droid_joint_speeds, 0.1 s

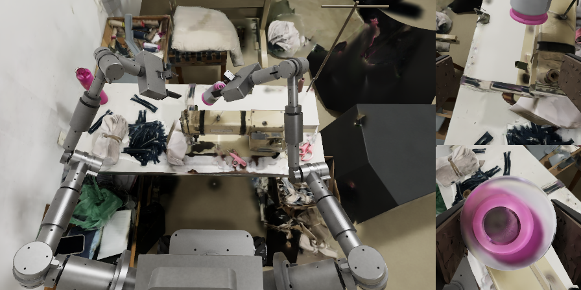R joints 163 -99 -65 -66 36 102 -26, 621 -40 354, 24 66 -71, 84 -51 -20, 51. L joints 17 86 -82 -71 -59 95 32, 633 126 355, 21 -57 -80, -98 -18 -13, 78. Camera 49 -46 1207, 37 1 -93, 1 -100 -1

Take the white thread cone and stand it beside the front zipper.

[0.10, 0.07, 0.05, 0.19, 0.19, 0.15, -0.35, 0.84, -0.84, 0.27, 0.18, 1.23, -0.32, 0.25, 0.74, 0.00]
